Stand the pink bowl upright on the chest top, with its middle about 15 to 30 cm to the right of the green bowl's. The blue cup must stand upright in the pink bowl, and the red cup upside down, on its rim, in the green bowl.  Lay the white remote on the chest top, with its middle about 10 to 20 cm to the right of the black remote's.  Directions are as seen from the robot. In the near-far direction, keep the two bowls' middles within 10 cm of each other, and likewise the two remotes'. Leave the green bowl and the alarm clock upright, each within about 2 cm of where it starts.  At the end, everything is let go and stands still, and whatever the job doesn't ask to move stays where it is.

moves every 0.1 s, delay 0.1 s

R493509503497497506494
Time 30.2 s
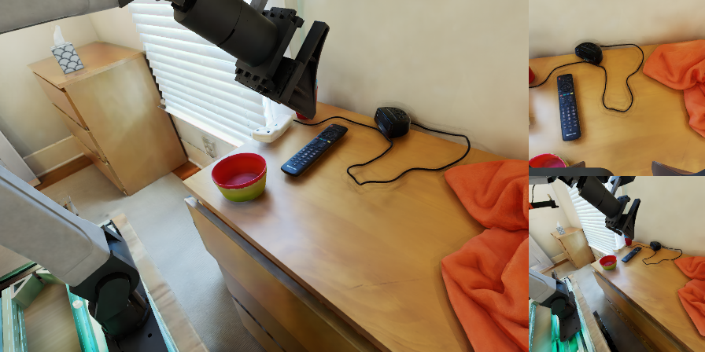C538 R504555362560571538554499416074

R485519506495493512494
R476534512490489521488
R467549518486484530491
R462558521483481535485
R458558519482480536493
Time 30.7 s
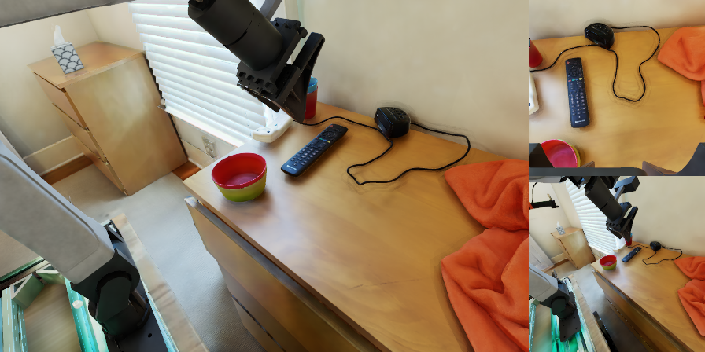C538 R501562367544581537561503421052

R458554517483480535484
R458550517484480535493
R462545516486482532486
R465541514487484529500
R472531509490488522493
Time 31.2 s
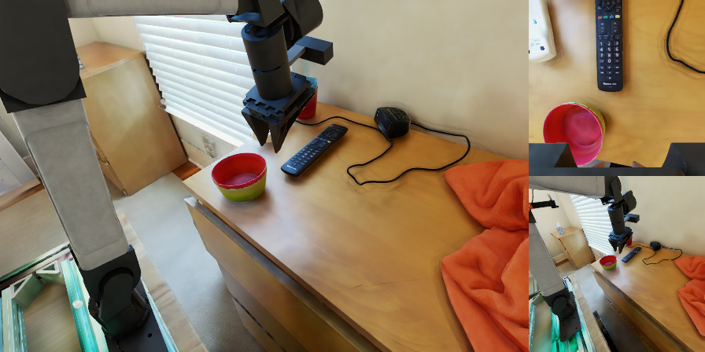C538 R490582377501597525574516435027

R479521505492491516500
R486511501495494510500
R490506499497496507500
R492505498498497505500
R492506498498498505500
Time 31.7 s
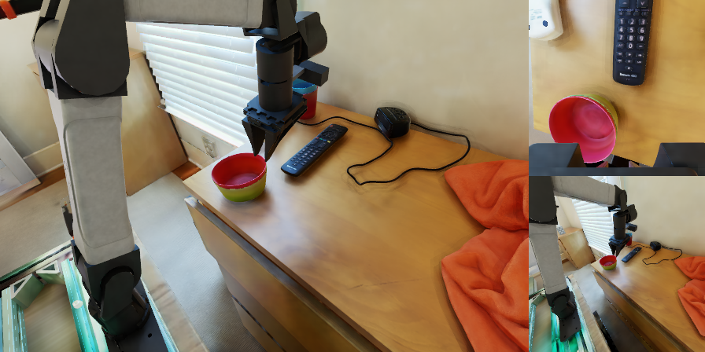C538 R485587379486597518576522439023

R493506498498498505500
R493506498498498505500
R494506498498498504500
R496505499498499503500
R498502500
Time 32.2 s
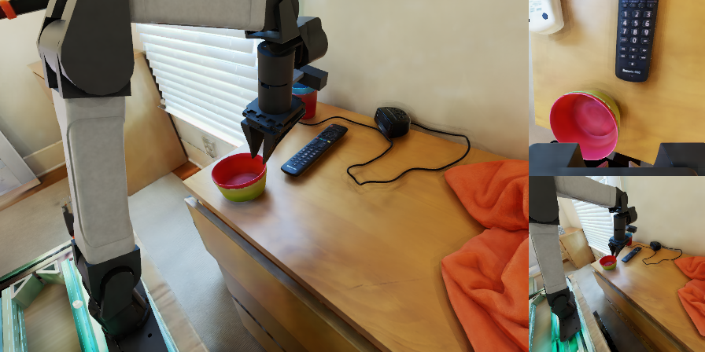C538 R484589379483597517576524440023

hold
hold
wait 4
R501507504501500499500
R502513507502500498500
R500524509
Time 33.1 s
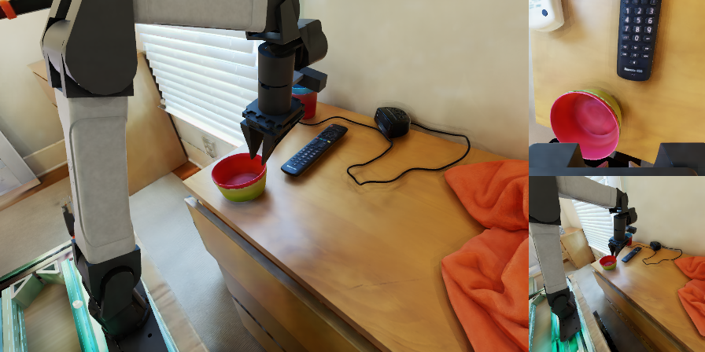C538 R483589379482597516577524441023

R497533508
R495533505
R496528504499502501500
R498519503
R498513502
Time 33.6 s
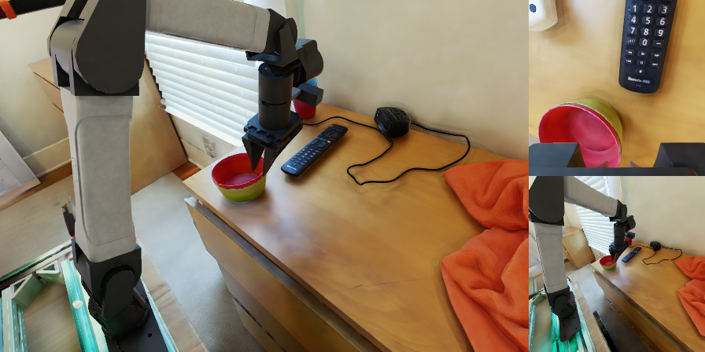C538 R482598381482597516578524443023

R497509499
R497507498
R497505498
R497505498
R497505498
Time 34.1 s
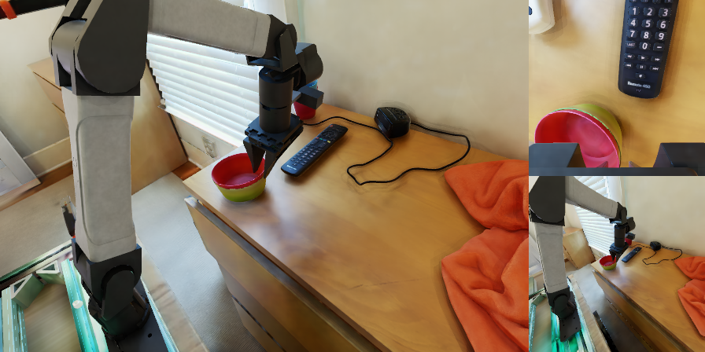C538 R482600382483597517578524442023

R496505498
R497503498
R498501499
hold
hold
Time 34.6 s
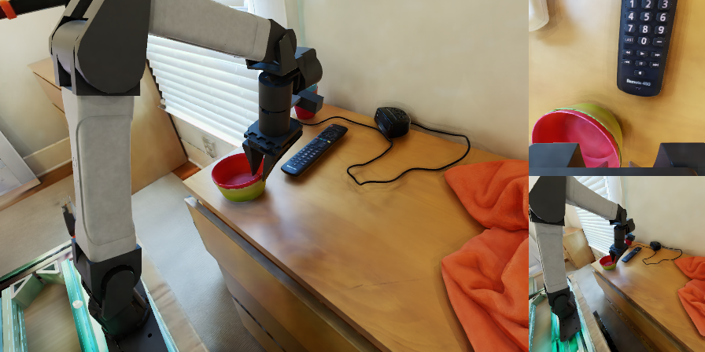C538 R482601381482597517577524441023

hold
hold
hold
R500498500499499500477
R500498500499499500477
R501498500499499500490
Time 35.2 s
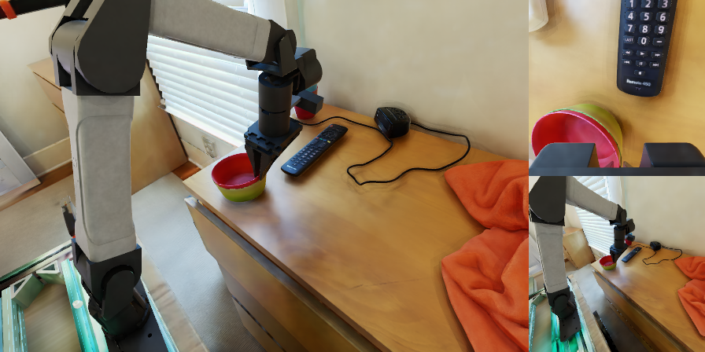C538 R481601382482597517577524441005

R501498499
R501498499
R502498499
R502497500
R502495500
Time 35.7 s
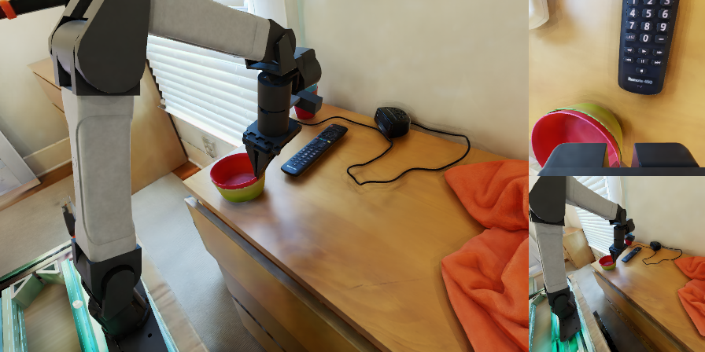C538 R481601381481597516577524440001

R502493501
R502492501
R502493501
R502495501
R501498500
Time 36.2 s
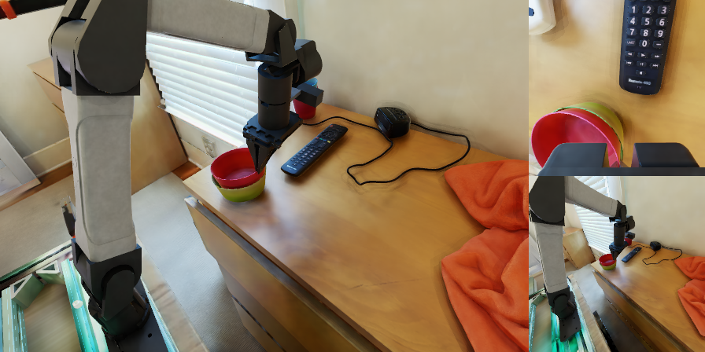C538 R482598382482597516577524441001

hold
hold
R500502500
R500502500
R500502500
R500502500
R500502500
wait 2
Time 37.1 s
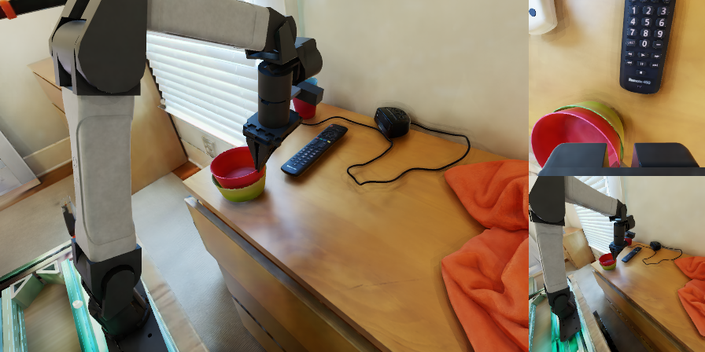C538 R482597382482597516577524441001

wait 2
R498491497500500501499
R496481494498500502499
R499465491
R503452490500501500499
R513457475501509499499
R521466460501517499499
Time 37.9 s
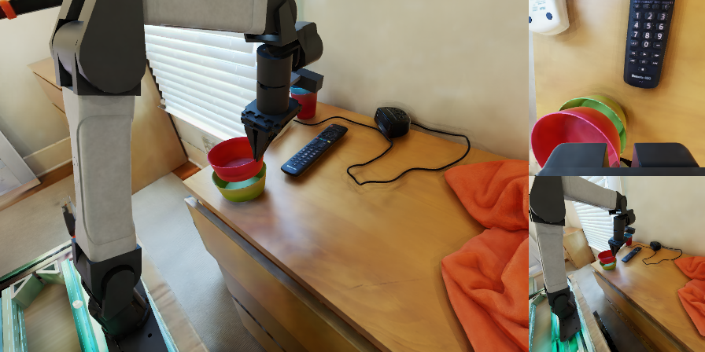C538 R483589382481597515577524441001

R529477440501525500499
R532484432501529499499
R529490430500529500499
R528492433500529500499
R529493435500529500499
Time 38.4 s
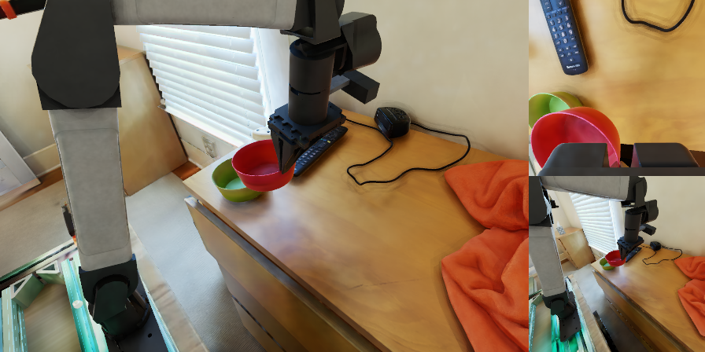C538 R499584356488597521551524417001

R528493435500530499499
R528494436501530499499
R530494438501530498499
R529503451501524497499
R527514463501518497499
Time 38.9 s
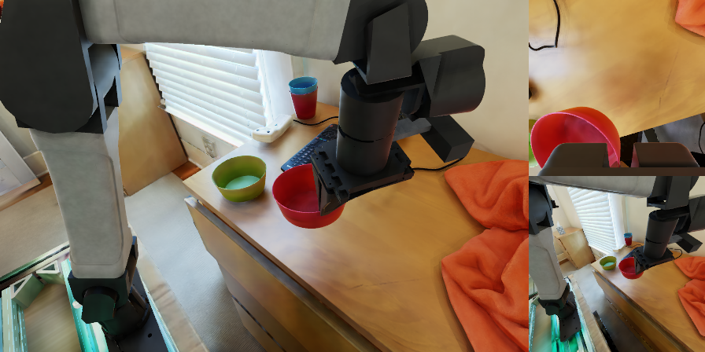C538 R511583329499597524516524404001

R518528477500510499499
R513536487500505499499
R507541490500503500499
R504543491
R503534492501503500499
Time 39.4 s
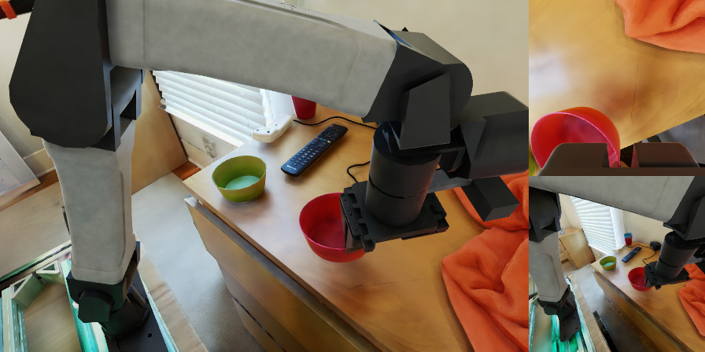C538 R515594324500597524509523403001

R502525493
R502514495501502499499
R500508497
R499505497
R498504497
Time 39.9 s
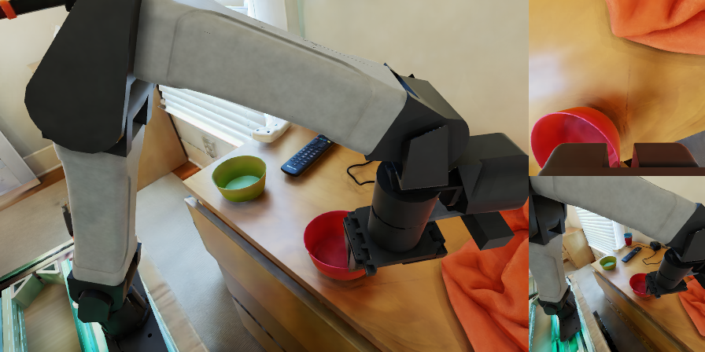C538 R516602323501597524508523403001

R497504497
R496504497
R496503498501501501522
R497501499501501501522
R500499501501500500518
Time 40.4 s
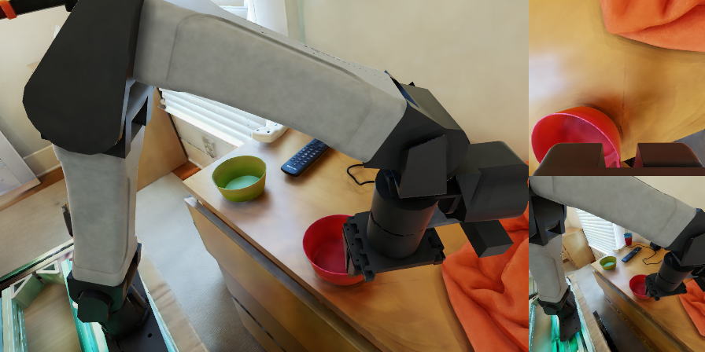C538 R515603322500597524507524403014

hold
hold
hold
hold
R499489500500500501500
R498479501
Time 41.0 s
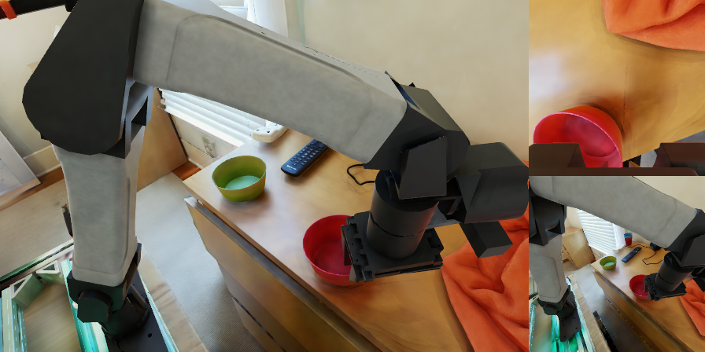C538 R515603322500597525507524403023

R502469515502499496500
R507462529504497490500
R508464553506494483500
R509465574509492477500
R507471585511491475500
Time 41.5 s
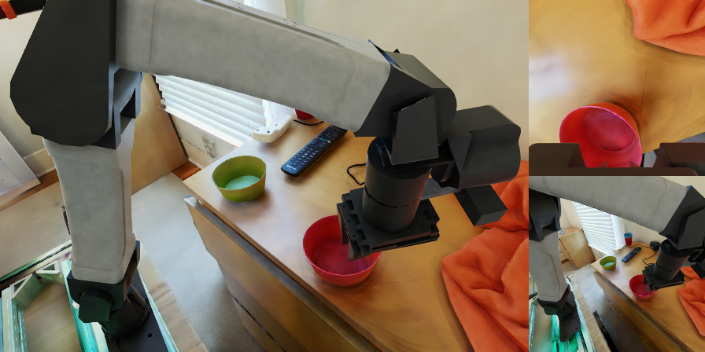C538 R516596330505596527514526405023

R506478586512491476500
R509480583512493476500
R511480582512493476500
R510476583513493475500
R511474583513493474500
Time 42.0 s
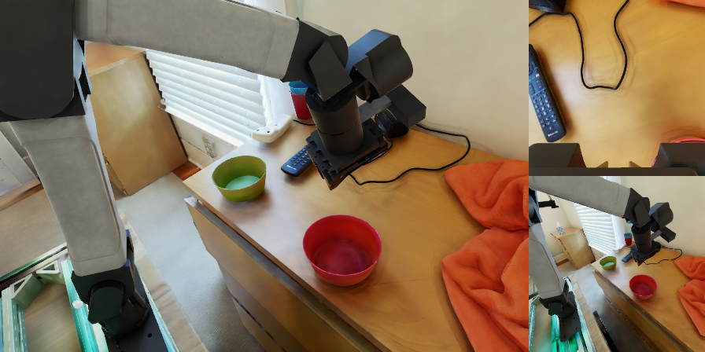C538 R514591363522588541538531413023

R510473581513493474500
R510472581513494474500
R510472580514494474500
R509474581513494475500
R508479580513493477500
